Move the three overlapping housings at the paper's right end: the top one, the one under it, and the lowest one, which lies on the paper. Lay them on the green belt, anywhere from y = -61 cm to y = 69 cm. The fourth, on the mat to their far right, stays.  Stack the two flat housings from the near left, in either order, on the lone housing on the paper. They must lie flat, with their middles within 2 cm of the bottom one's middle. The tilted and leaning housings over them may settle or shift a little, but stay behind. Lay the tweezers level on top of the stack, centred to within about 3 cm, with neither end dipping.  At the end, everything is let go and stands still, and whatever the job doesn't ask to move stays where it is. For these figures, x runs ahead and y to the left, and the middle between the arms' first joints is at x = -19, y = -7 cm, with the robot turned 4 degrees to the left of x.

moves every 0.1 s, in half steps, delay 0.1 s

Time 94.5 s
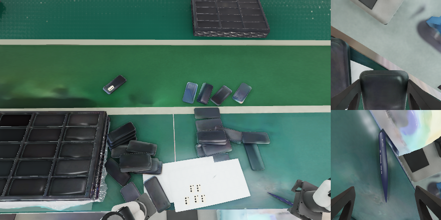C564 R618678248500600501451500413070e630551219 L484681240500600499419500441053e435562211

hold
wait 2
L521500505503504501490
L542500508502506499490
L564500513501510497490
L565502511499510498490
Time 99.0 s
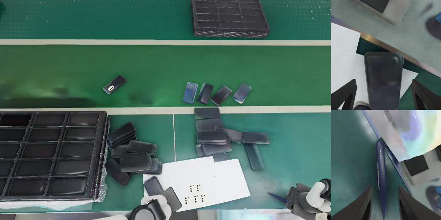C564 R619686247500600500453500412030e630556225 L503676245500600501413500450064e438566224

R495508503 L502486496
R495510503 L499486496
R495510503 L499486496
R496510505 L498486494
R496510505501498502500 L498486494
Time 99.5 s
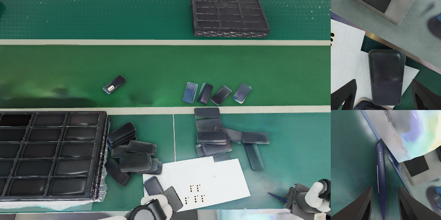C564 R619687246500600500453500412030e630557226 L503674245501600501413502450064e438565222

R495510503 L498486494
R497508502 L498488494
R497504502 L500490493
R496502505 L500494493
R496502505 L500496493e504490502
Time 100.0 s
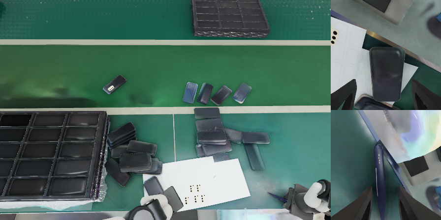C564 R619688246500600500453500412030e630558227 L503671245501600502413502450064e438563221

R496502505 L500496493e504492502
R498502504
hold
hold
hold
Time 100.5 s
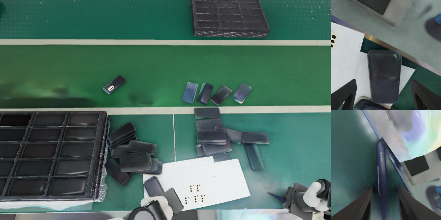C564 R618688247500600500454500411030e630558227 L503671244501600500413500450064e438562221

R500500500500500500491
R500500500500500500491
R500500500500500500484
R500500500500500500486
R500500500500500500490
R500500500500500500493
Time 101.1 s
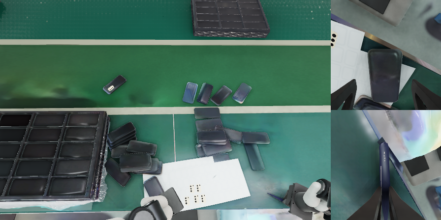C564 R618688247500600500454500411008e630558227 L503671244500600500413500450064e438562221

R500500500500500500495
R500500500500500500495
R499488498
R499476498500502500493
R497468499
R496468491499512498493
R492472481497520499493
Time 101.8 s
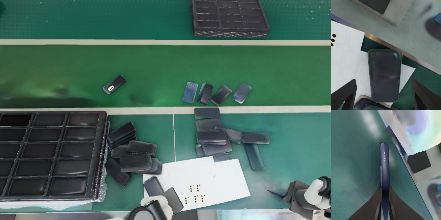C564 R617685249499600502453502412008e630556225 L503671244500600500413500450064e438562221

R489474481497522499493
R494478487499518498493
R492480488500516500493
R496488491500510500493
R501494494
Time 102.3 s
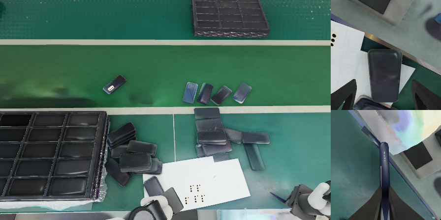C564 R615680245500600500441500419008e630552220 L503671244500600500413500450064e438562221

R503498493
R503498493
R502498496
R502498496
R499498496
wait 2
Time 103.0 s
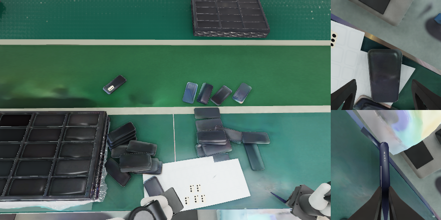C564 R615679245500600500440500420008e631552219 L503671244500600500413500450064e438562221

hold
hold
R488498501 L496500501
R477498501500502500493 L489498502
R468500502 L487494502
R474500505 L486496504
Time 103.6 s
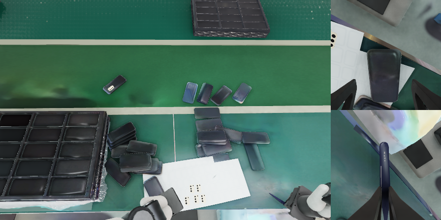C564 R613679244500600500438500421008e631552219 L503670244501600500413500451064e438562220

R472500505498500501493e507512500 L491498504
R468500500e509516499 L492500503
R466502496498502501493 L489498502
R473504489 L489498502
R469502494498504501493 L491498504
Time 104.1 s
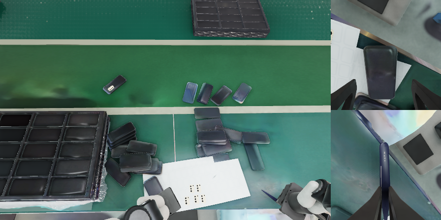C564 R606678246501600500437501422008e631554220 L501670244500600500413500451064e438560218

R466500503 L492500503
R463502503 L489500502
R473502499 L492500503
R471502500e507516503 L489498502
R471502500500502500493e508518504 L488496503
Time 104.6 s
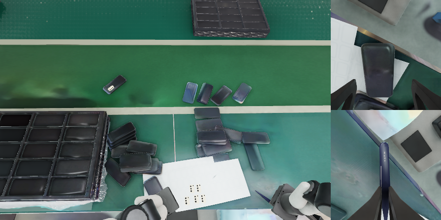C564 R600678246500600500436500423008e631555222 L500669244501600500413500451064e438559217

R466502496 L483496504
R473502492 L483496504
R466502496498502501493 L483496507
R461500502 L484496506
R464502500 L484496508
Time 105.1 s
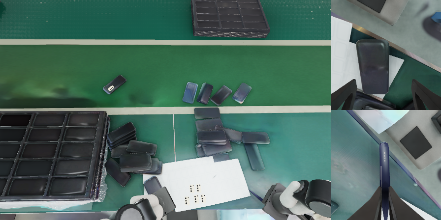C564 R594678247501600501434501425008e632558223 L497668244501600499413500451064e437557214

R467502498 L486496507
R467500501498500501494e503520512 L484496508
R464500500e502520513 L486496507
R462502494498502504494 L484496508
R469504494 L484496508
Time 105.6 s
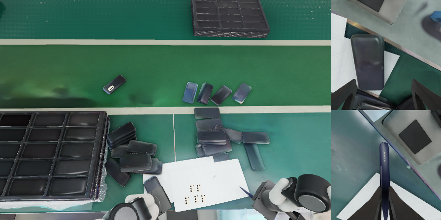C564 R586677249500600502433502425008e632561227 L495667245500600499413500451064e437556212

R463502496498500501494 L484494508
R462500501 L484494508
R461500500498500501494 L486494507
R466502499 L486496507
R466500499499500503494 L486496507
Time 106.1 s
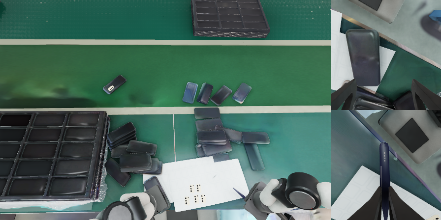C564 R579677248501600500431501427008e630563231 L492666245500600499413500451064e437554208

R464500500 L483496507
R461500500499502503494 L481494508
R460500501 L481494508
R461500500 L484494508
R458500502501502502494 L483496507
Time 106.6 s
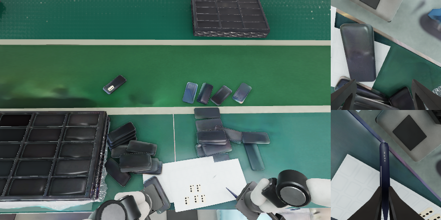C564 R572677248501600500430501428008e629566236 L489665246500600499413500451064e438553206

R458500502 L483494507
R462500501 L483494507
R462500501 L486494507
R462500501499502503494 L484496508
R461500502 L484496508
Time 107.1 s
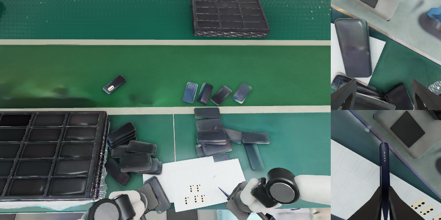C564 R565677248502600500430501429008e626569240 L486664247500600499413500451064e438551203

R462502504499502503494 L483494507
R462502504 L483494507
R465502505501504502494 L483494507
R465502505 L481494508
R467502505 L484494506
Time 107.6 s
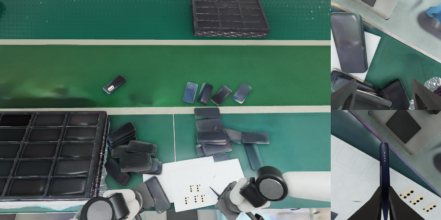C564 R556676248500600500428500431008e623572245 L482663247500600499413500451064e438550201

R467502505 L484496508
R466502503501504502494 L484496508
R463502506 L481496508
R463502506 L483494507
R463502506501502502494 L483494507
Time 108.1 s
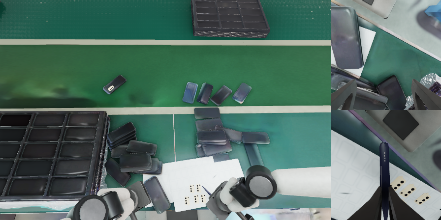C564 R549676249500600500427500432008e619575249 L479662248500600499413500451064e438550199

R463502503 L483496507
R463502503500504500494 L483496507
R467502505 L484496506
R465502505e486526512 L483496507
R465502505499504503494e486526512 L483496507
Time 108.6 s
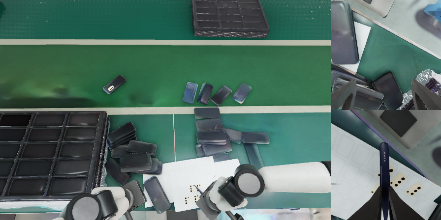C564 R542675249501600501426501433008e615578253 L476661249500600499413500451064e438549198

R464502500 L483494507
R467502501 L484494506
R463500506 L483496507
R462500504501504502494 L481496508
R462502504 L483494507
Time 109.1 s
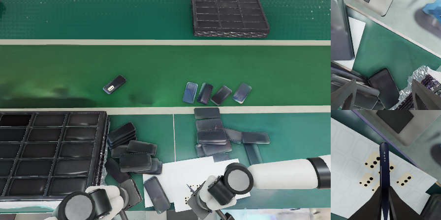C564 R535675250500600500425500434008e611582256 L473660249500600499413500451064e439549196

R465502502 L484496506
R466500503500504500494 L484496506
R463500503 L484496506
R462500504 L484496506
R461500502499504503494 L483496507
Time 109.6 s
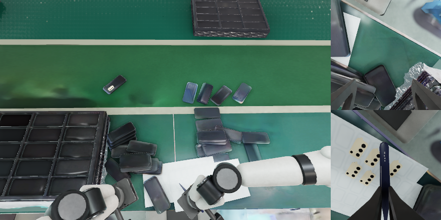C564 R528675250501600500423501436008e606585259 L470660250500600499413500451064e439548195

R462500504 L482496505
R463500503 L483496507
R463500503 L484494506
R465500502501504502494 L486494504
R463502503e479524504 L484496506
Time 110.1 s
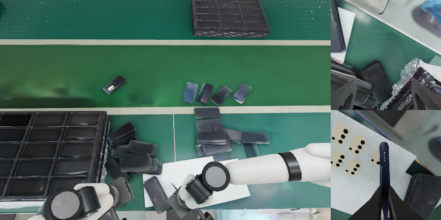C564 R521675251500600500422501437008e601588261 L467659250500600499413500451064e439548195

R462504501 L483496507
R462504501498504501494 L483496507
R463504498 L482496505
R461502502 L482496505
R462502501 L482496505
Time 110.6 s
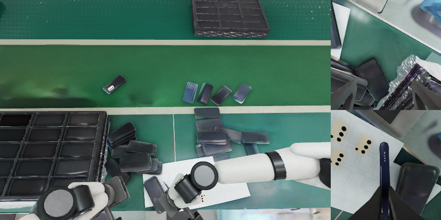C564 R514675251501600500421501438008e596592262 L464658251500600499413500451064e439548194

R462502501499504503494 L483494507
R474502501 L489496505
R477506501 L489496505
R478510503 L491498504
R475510502 L489496505
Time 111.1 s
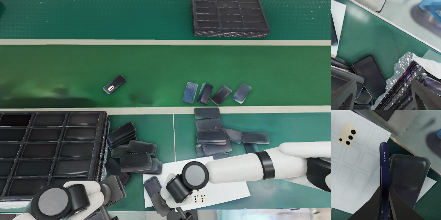C564 R508676252500600500421500439008e591595263 L462658252500600499413500451064e439548194

R474508501 L491496504
R475508502 L491498504
R478508503 L491498504
R481508501 L491498504
R482506502 L492498503
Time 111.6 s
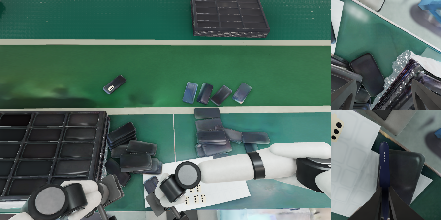C564 R504678251500600499420500439008e587597264 L460658252500600499413500451064e439547194

R483506504 L492498503
R486504504 L494498502
R487504502 L492498503
R487506502 L491498504
R485508503 L489496505
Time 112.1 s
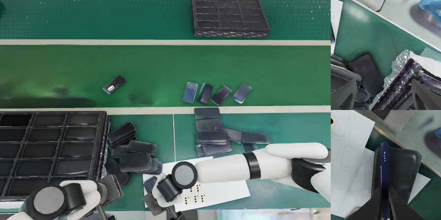C564 R502680251500600499420500440008e585599264 L460657252500600499413500451064e439547193

R485510503 L489498502
R487508502 L491498501
R486508500 L491498501
R486508500 L492498503
R486510500 L492498503
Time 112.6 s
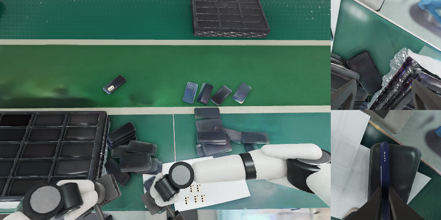C564 R501681252501600500420500440008e583600263 L458657252500600499413500450064e439547193

R487508499501502502494 L491498504
R489506498 L492498503
R490502499 L495498503
R491502501
R494502502
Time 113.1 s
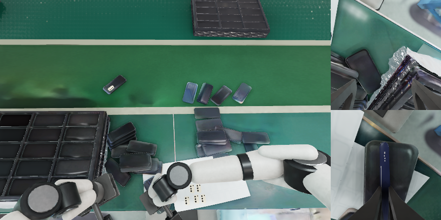C564 R499682252500600500420500440008e582601263 L457657253500600499413500450064e439547193

R493502500
R494502499
R496500501
hold
hold
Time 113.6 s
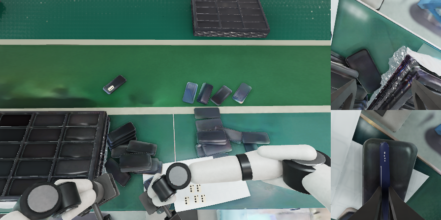C564 R499683252500600501419500441008e582601263 L457657253500600499413500450064e439547193

R500500500500500500520
R498500501500500500520
R500500500500500500516
hold
hold
hold
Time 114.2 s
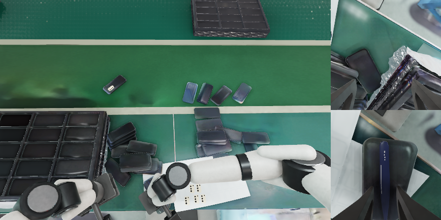C564 R498683252500600501419500441026e582601263 L457657253500600499413500450064e439547193

hold
R500488500
R500476500
R501474497
R506474506
R511474509
R512468511
R511468509
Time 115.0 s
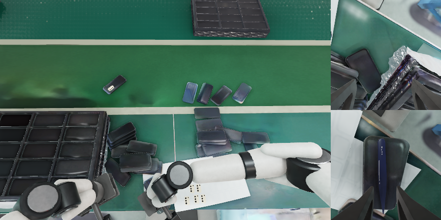C564 R498677252499600500420499440026e583599264 L457657253500600499413500450064e439547193

R513470508
R512478507
R513476508
R514474507
R513470508
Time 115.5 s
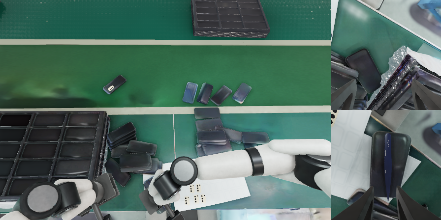C564 R500670253499600500419499441026e585594265 L457657253500600499413500450064e439547193

R513470508
R514470507e509464503
R513476506e507466503
R513476508
R511474505
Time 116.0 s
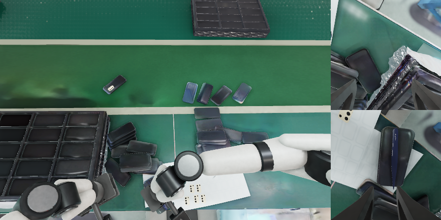C564 R502664255500600501419500441026e587589266 L457657253500600499413500450064e439547193

R511476505
R506486506
R506496501
R506498501
R506498501
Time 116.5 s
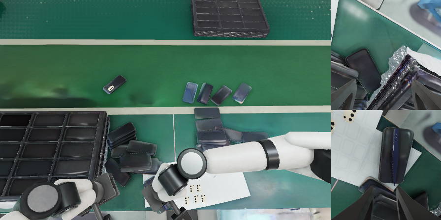C564 R503661255499600500419499441026e588586266 L457657253500600499413500450064e439547193

R506498501
R506498501
R503498501
hold
hold
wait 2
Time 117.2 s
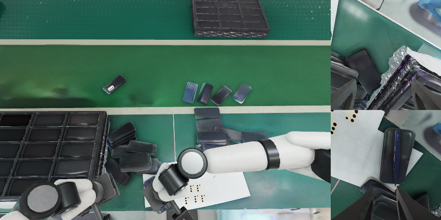C564 R503661256500600500419500441026e589586266 L457657253500600499413500450064e439547193

hold
hold
hold
hold
hold
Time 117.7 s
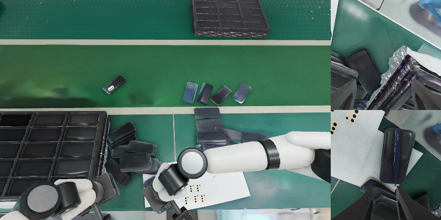C564 R503661256500600500419500441026e589586266 L457657253500600499413500450064e439547193

hold
hold
hold
hold
hold
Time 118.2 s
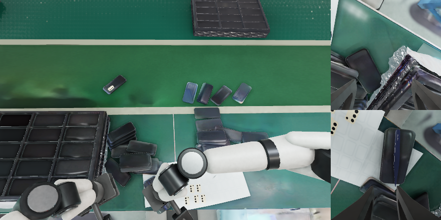C564 R503661256500600500419500441026e589586266 L457657253500600499413500450064e439547193

done
